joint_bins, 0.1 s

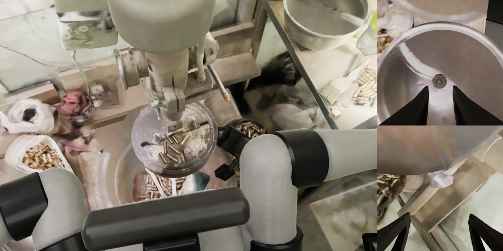R joints -41 68 -101 -110 -63 37 3, 324 -202 213, 73 26 -64, 31 70 64, 65. L joints -12 102 -58 -104 18 -21 -28, 222 381 204, 14 -44 -89, -96 -30 -1, 27. Camera -78 -10 1203, 42 -8 -91, -19 -98 0

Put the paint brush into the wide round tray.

119 138 131 128 134 111 129 187 128 128 128 128 128 128 128 78
